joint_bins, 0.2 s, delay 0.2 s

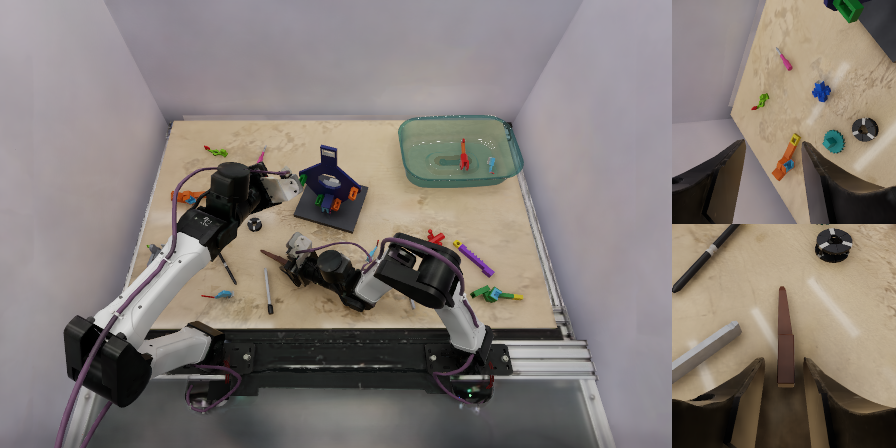R joints 62 123 46 63 2 0, 242 142 22, 49 84 -25, 86 -50 -1, 34. L joints -25 66 55 -19 -10 54, 352 208 236, 84 -20 -50, -54 -39 -75, 47. Camera -155 12 954, 48 0 -87, 0 -100 0

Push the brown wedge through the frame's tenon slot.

128 128 128 128 128 128 100 128 128 128 128 128 128 138
